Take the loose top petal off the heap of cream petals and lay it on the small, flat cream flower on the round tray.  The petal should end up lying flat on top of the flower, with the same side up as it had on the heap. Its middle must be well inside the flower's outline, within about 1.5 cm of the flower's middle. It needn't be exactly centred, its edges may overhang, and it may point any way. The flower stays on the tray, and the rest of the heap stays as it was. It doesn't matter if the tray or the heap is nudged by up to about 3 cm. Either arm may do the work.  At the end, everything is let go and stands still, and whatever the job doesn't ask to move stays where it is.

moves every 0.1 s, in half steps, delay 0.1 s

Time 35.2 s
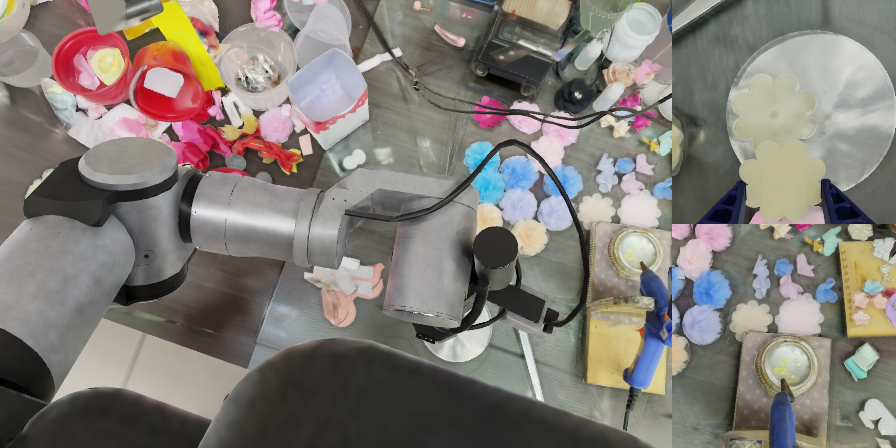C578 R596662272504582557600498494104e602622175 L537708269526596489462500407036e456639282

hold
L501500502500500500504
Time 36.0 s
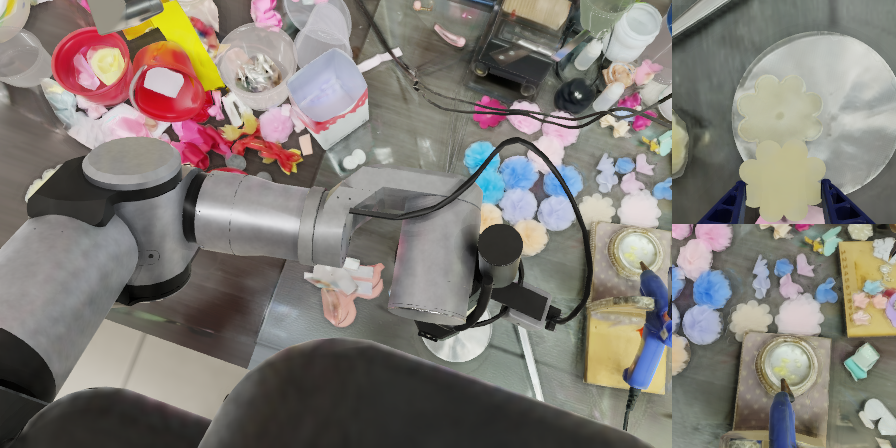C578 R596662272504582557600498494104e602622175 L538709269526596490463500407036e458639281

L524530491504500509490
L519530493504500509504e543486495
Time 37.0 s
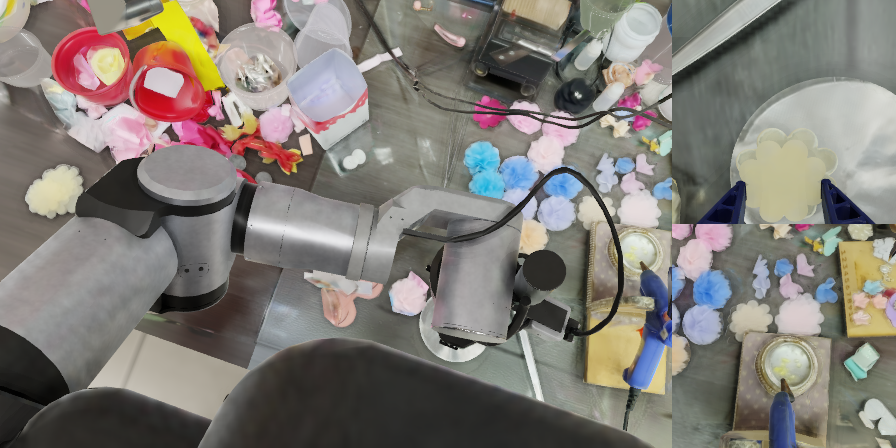C578 R596662272504582557600498494104e602622175 L543716268520598493463500407036e468637279

L499502498500500500514
L499500498500500500511
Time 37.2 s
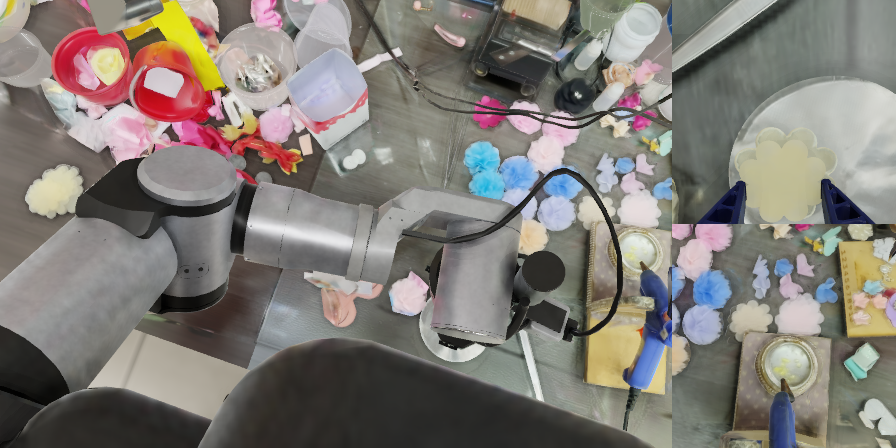C578 R596662272504582557600498494104e602622175 L542716268519598493463500407038e468637279

L499500498500500500506
hold
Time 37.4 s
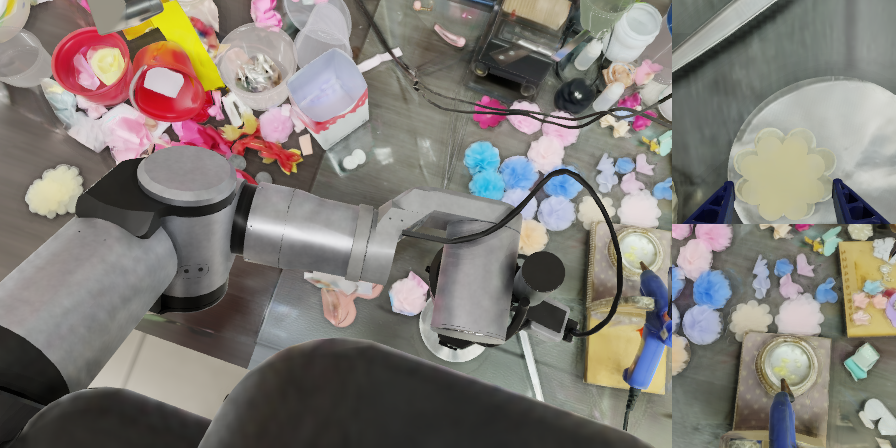C578 R596662272504582557600498494104e602622175 L542716268520598493463500407046e468637279

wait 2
L498490501
L498482501
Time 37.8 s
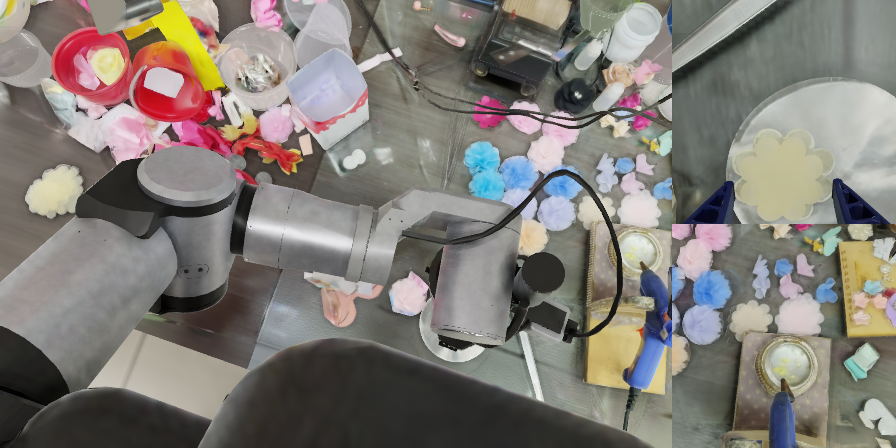C578 R596662272504582557600498494104e602622175 L542716268519598493463500407046e468637279

L495462504
L492444507
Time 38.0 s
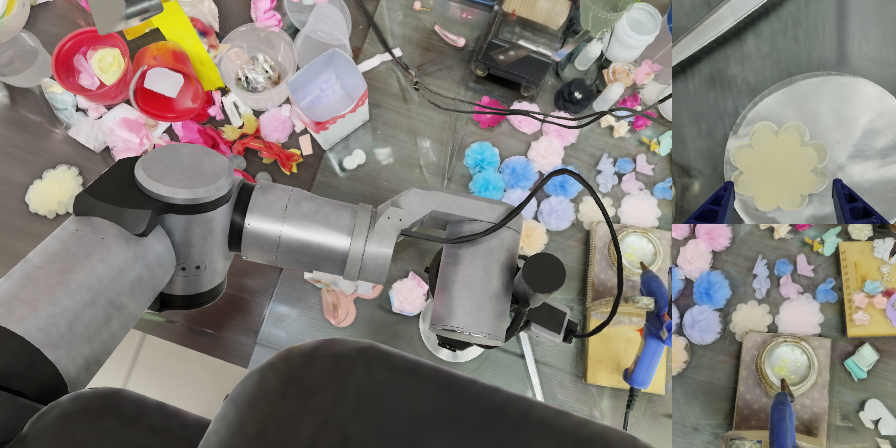C578 R596662272504582557600498494104e602622175 L541714268519598492463500407046e467636280

L488434509e490466536
L482432509e486462537
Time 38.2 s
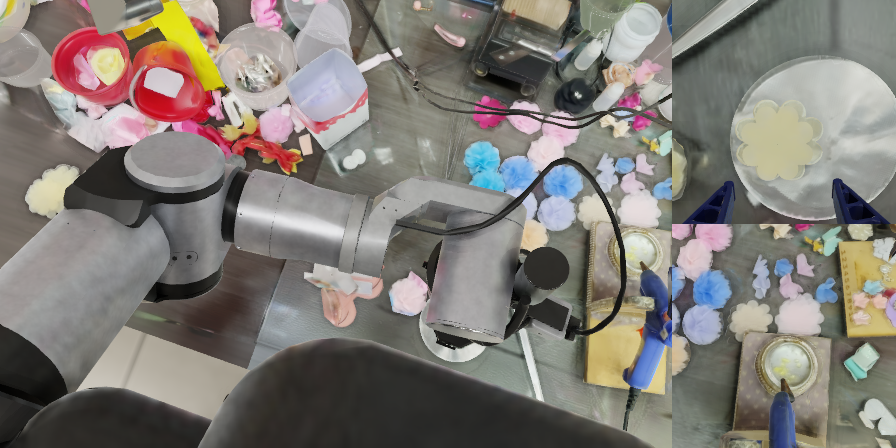C578 R596662272504582557600498494104e602622175 L540708268519598492463500407046e466634282

L483450511
L491468505
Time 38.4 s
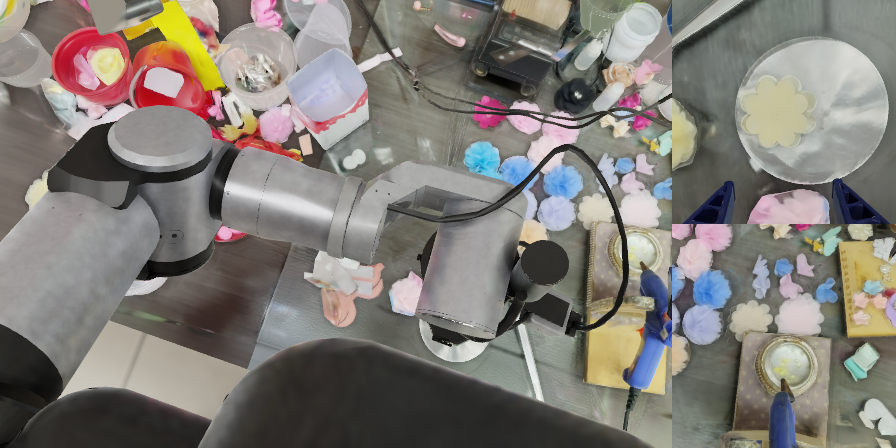C578 R596662272504582557600498494104e602622175 L538702269519598492463500407046e464631286

L497484503
L501494504
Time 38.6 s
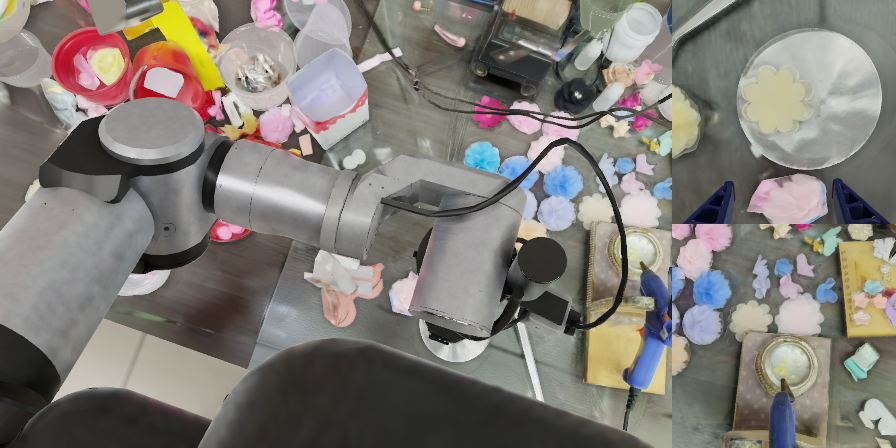C578 R596662272504582557600498494104e602622175 L537700269519598492463500407046e463630287

hold
hold
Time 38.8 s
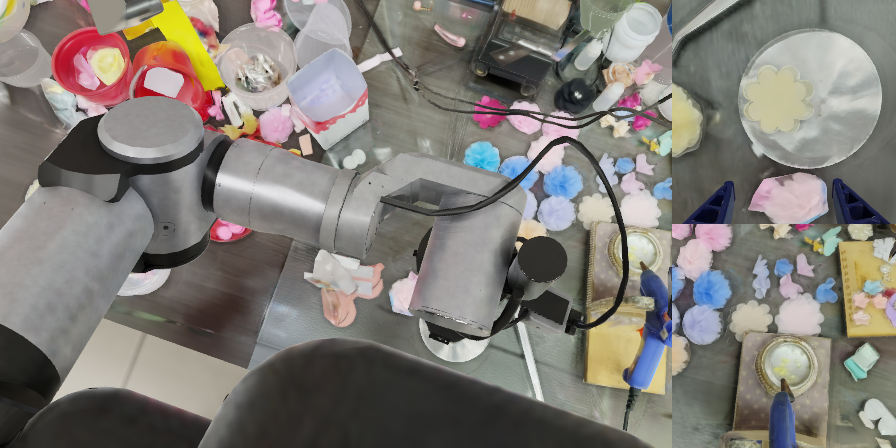C578 R596662272504582557600498494104e602622175 L537699269519598492463500407046e463630287

hold
hold
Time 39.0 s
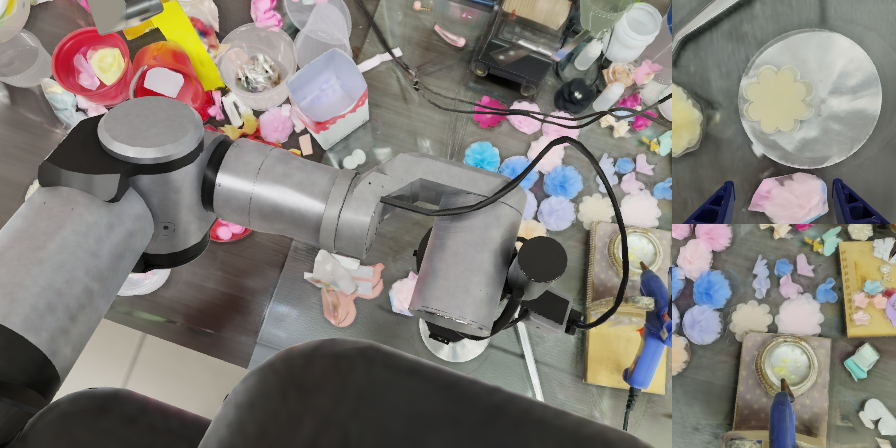C578 R596662272504582557600498494104e602622175 L537699269519598492463500407046e463630287

hold
hold
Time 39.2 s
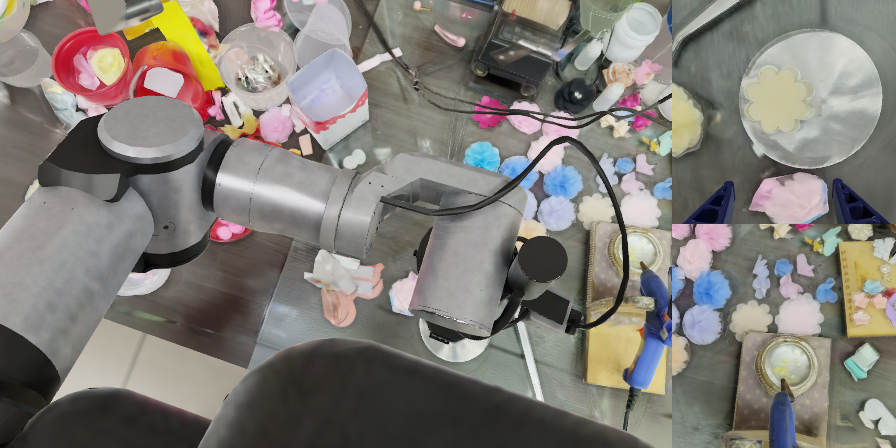C578 R596662272504582557600498494104e602622175 L537699269519598493463500407046e463630287

hold
hold
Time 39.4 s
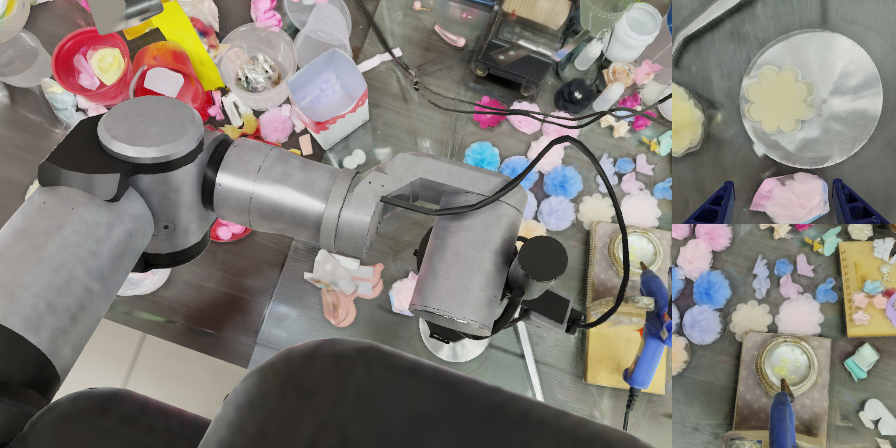C578 R596662272504582557600498494104e602622175 L537699269520598493463500407046e463630287

hold
hold
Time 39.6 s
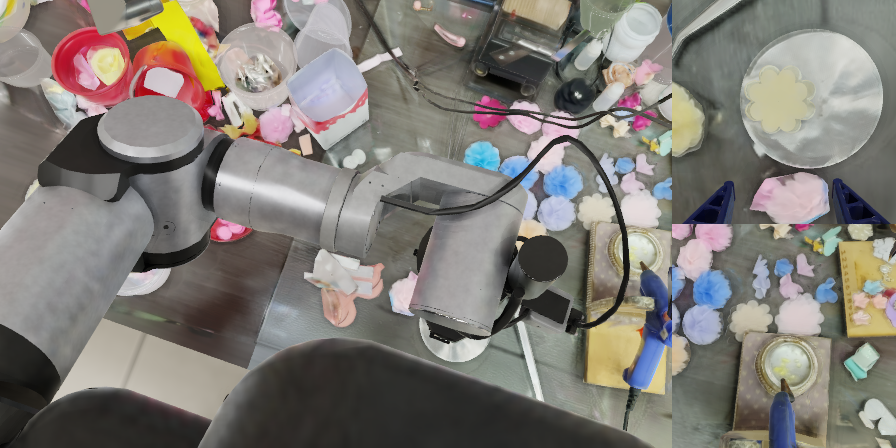C578 R596662272504582557600498494104e602622175 L537699269520598493463500407046e463630287

hold
hold
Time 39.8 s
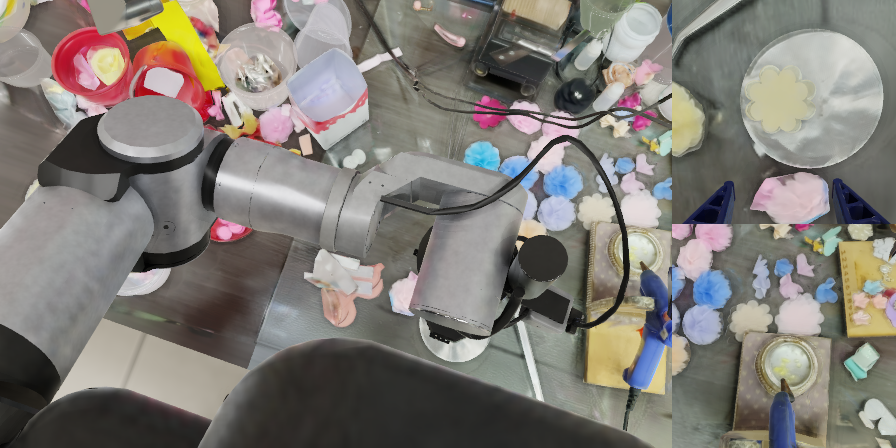C578 R596662272504582557600498494104e602622175 L537699270520598493463500407046e463630287

done
